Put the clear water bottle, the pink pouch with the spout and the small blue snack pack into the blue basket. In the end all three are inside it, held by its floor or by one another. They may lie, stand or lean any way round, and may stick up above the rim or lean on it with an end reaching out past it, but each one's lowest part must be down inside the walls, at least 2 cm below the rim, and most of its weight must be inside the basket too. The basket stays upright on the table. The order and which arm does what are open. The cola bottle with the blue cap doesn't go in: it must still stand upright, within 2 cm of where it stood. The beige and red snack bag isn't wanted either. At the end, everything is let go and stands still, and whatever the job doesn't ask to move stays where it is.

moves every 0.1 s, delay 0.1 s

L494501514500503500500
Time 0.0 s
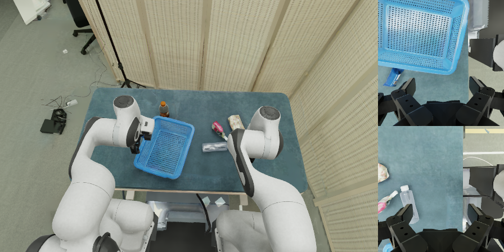C562 R570742345500600497492497400085e558657229 L445744356499600497490496401085e433657241

L489501528500506500500
L487502530500506500500
L483507539499508501500
L480511545498509502500
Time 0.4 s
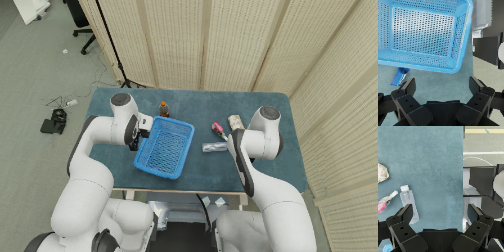C562 R570742345500600497492497400085e558657229 L444742360501600499487500401085e432655244

L478514551497510502500
L482514543497508502500
L481517544497509502500
L481519545497510502500
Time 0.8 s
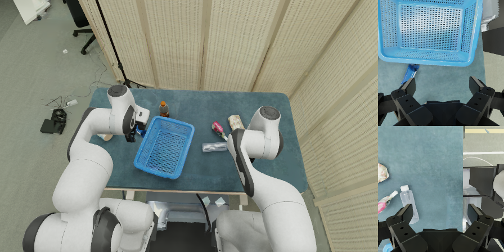C562 R570742345500600497492497400085e558657229 L440744372501600500480500402085e433651256

L479520548498511502500
L482518540498509502500
L482522540498509503500
L482526541498509503500
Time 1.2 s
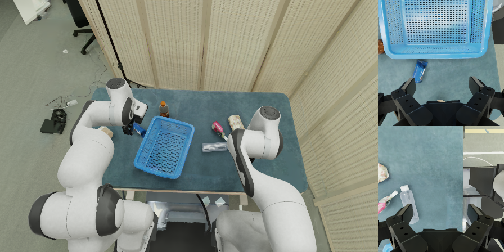C562 R570742345500600497492497400085e558657229 L436748383502600500472500404085e433649269

L482530544499510502500
L484527537498509502500
L485532535498509502500
L487536535499510501500
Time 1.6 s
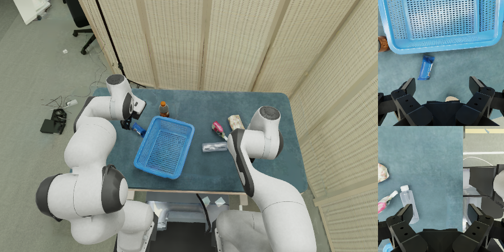C562 R570742345500600497492497400085e558657229 L432754392501600500464500407085e434649281

L487540536499510501500
L490535530499508501500
L491539527499508500500
L493543526499509499500
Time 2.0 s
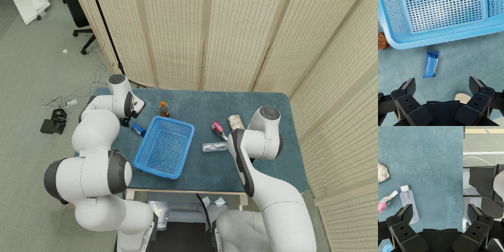C562 R570742345500600497492497400085e558657229 L428763400499600500456500410085e435650292

L493548526499510499500
L494541522499508499500
L494544519499507499500
L495547518499507499500
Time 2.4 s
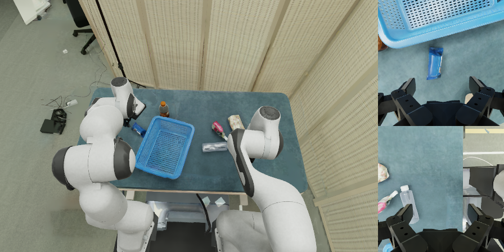C562 R570742345500600497492497400085e558657229 L427773405499600500449499414085e436653302

L495549516500508499500
L495542514500506499500
L496539511500504499500
L497534510
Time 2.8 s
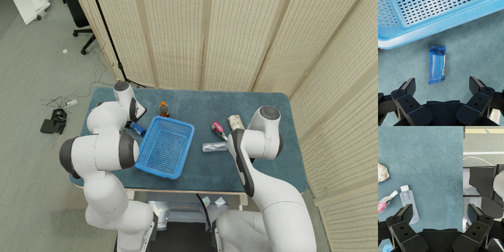C562 R570742345500600497492497400085e558657229 L426785408498600501443499418085e436656310

L498530509
L499527508
L500525508
L500520507
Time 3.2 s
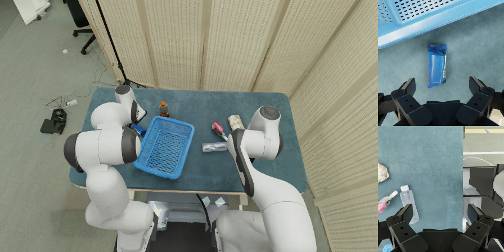C562 R570742345500600497492497400085e558657229 L425791409498600501443499418085e437659315

L500518507
L500517506
L500518506
L500519506
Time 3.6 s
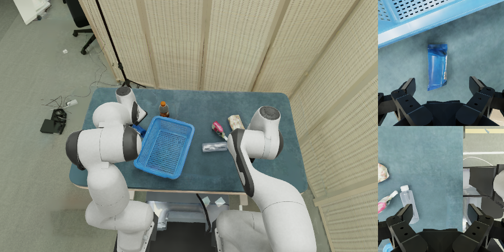C562 R570742345500600497492497400085e558657229 L425794409498600501442499418085e437660318

L500519506
L500517506
L500514506
L501511506
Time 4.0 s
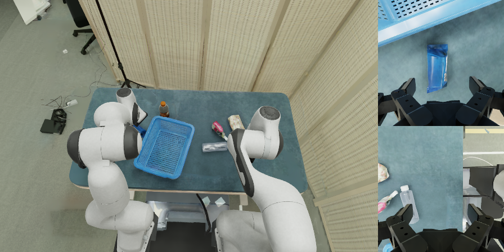C562 R570742345500600497492497400085e558657229 L425797409498600500442499418085e437661319

L501509505
L501509505
L500509504
L499507503
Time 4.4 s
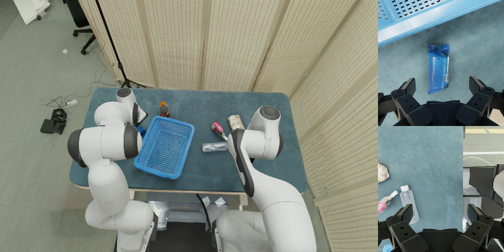C562 R570742345500600497492497400085e558657229 L425798410499600501442500418085e437661320

L499504502
hold
L501498501
L501497500
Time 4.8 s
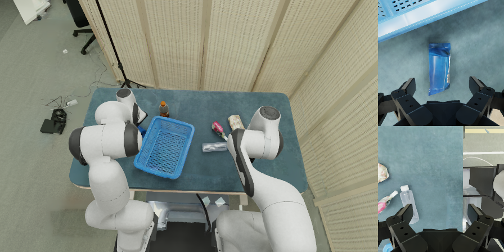C562 R570742345500600497492497400085e558657229 L425800411499600500442500419085e436663322

L501498499
L501498498
L500498498
L500498498
L500498498
L500498498
L500498498
L503512498499499499500
L505525499499497499500
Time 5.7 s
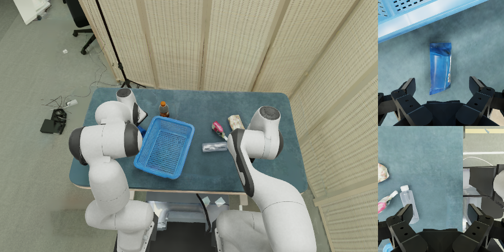C562 R570742345500600497492497400085e558657229 L425800411499600501442500419085e437663322

L505533499
L503539501
L501538503
L499534504
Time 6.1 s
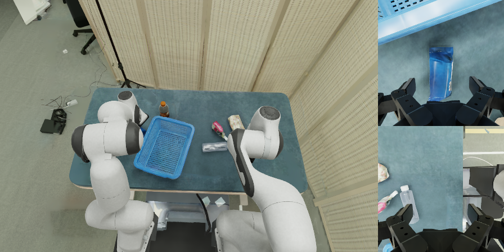C562 R570742345500600497492497400085e558657229 L426806410501600500444500417085e437665325

L499524506500499501460
L498516507501500501460
L499510507501500500460
L499506507501500500460
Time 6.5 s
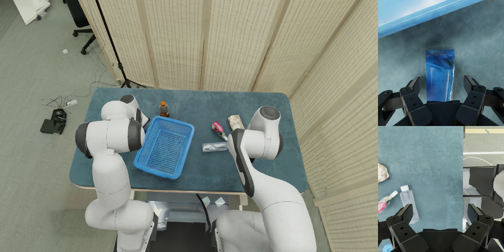C562 R570742345500600497492497400085e558657229 L426813410500600499444499417061e437668329

L499505506501500500460
L499505506501500500460
L499506505500500500465
L499506504500500500467
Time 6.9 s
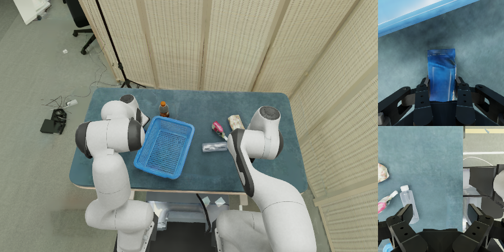C562 R570742345500600497492497400085e558657229 L426812411500600500444500417033e437669330

L496494502500500500467
L493482500500500500467
L492462499
L493444498
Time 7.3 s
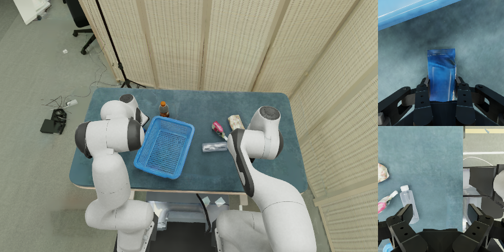C562 R570742345500600497492497400085e558657229 L425812412500600501444501417033e437668329

L495427495
L497417492
L497421488
L498431486
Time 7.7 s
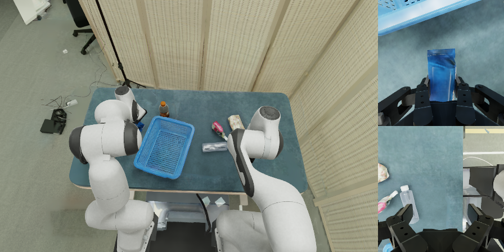C562 R570742345500600497492497400085e558657229 L425797415502600501445502417033e436663323

L498454485498500503490
L498473485498500503490
L498487485497499503490
L498493485497499503490
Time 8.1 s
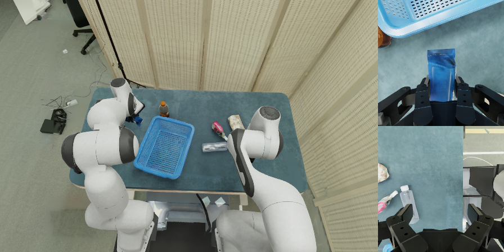C562 R570742345500600497492497400085e558657229 L425784415503600503443504418033e435658315

L498494485497499503490
L497494486497499503490
L499493488498498502490
L500492490
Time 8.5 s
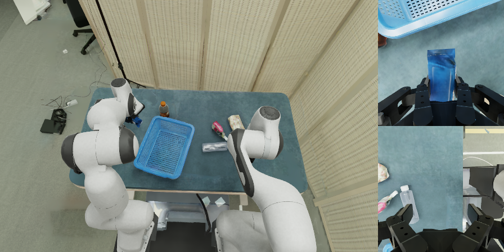C562 R570742345500600497492497400085e558657229 L424784413501600500443501418033e435658314

L502492493
L502494496
L501497498
hold
